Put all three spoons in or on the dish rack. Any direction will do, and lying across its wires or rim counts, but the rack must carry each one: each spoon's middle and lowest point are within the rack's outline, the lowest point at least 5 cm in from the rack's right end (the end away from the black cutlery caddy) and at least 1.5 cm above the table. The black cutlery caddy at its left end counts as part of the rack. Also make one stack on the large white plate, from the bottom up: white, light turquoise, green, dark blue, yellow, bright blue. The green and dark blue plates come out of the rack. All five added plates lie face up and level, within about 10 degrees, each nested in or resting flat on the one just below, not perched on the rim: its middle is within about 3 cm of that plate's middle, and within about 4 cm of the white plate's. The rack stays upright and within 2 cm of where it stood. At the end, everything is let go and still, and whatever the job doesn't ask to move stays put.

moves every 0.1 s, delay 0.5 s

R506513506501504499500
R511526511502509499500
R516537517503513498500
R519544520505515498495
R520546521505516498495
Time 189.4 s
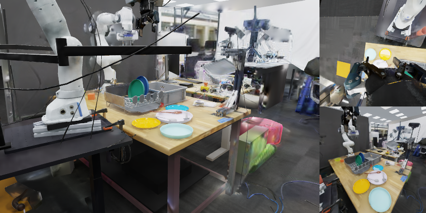C517 R484495544500595468422521559088e383429503

R521545520506517497495
R521544520506517497500
R520543520506517497500
R519543519506517497500
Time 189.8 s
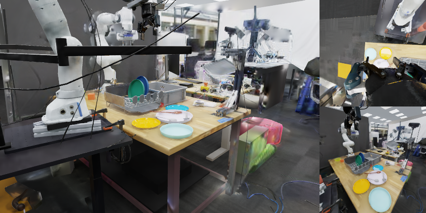C517 R487503547499595468427521565088e386428505

R519543519506517498494
R520543520506517498494
R520543520506517498500
R521543520506517497500
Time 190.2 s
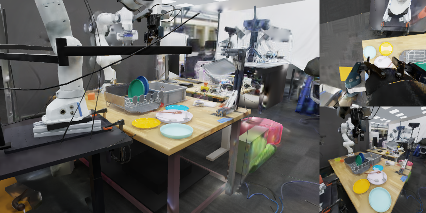C517 R492515552498596472437521575083e393428510

R521543520505518497500
R521542520505518497500
R521542520506517498495
R522542520506517498495
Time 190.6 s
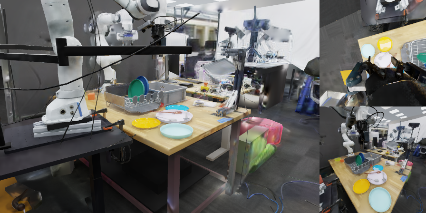C517 R498529558496597477451518585077e402429515

R523541520506517498500
R524541521505517498500
R525541521505518497500
R525541522505518497500
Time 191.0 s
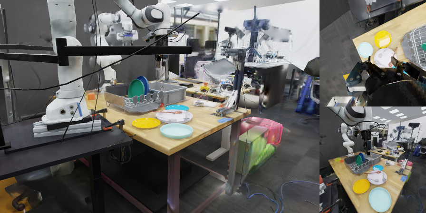C517 R502541563496598481463516591076e409431520

R525541522505517498495
R525542522505517498495
R526542522505517498500
R526542522505517497500
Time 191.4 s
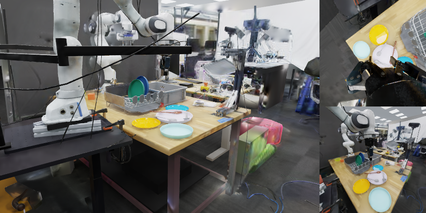C517 R507555569496599486479512597072e418434525

R526542522505517497500
R525540521504516498500
R520530517503513498500
R518525516503511498495
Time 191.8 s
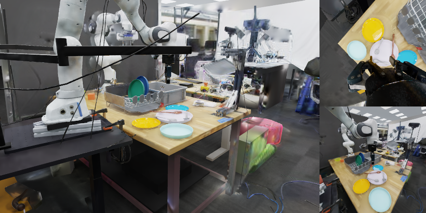C517 R513568575496600491495509599067e427439531

R516521515503510498495
R514518514503510499500
R512516512503509499500
R511514511503508499500
